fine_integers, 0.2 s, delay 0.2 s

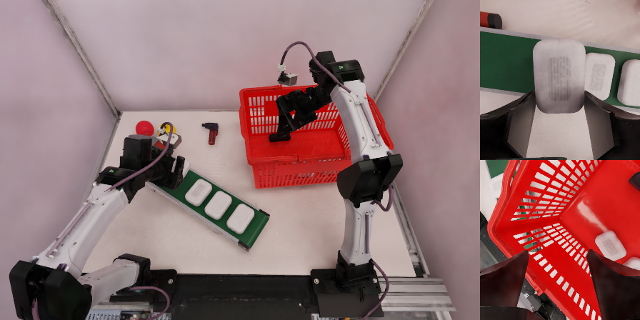R 387 -138 263, 16 62 -77, 67 -64 -37, 78. L 292 218 171, 65 -31 -70, -43 -90 0, 60. Camera -140 -8 872, 56 2 -83, 0 -100 -2
38699,-13828,26335,-23737,-8538,-5154,7810,29150,21829,17109,26770,-6042,11329,6003

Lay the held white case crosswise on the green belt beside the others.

42166,-18600,21901,-23658,-12514,-5629,7816,30475,22878,12826,25926,-8047,11774,1938
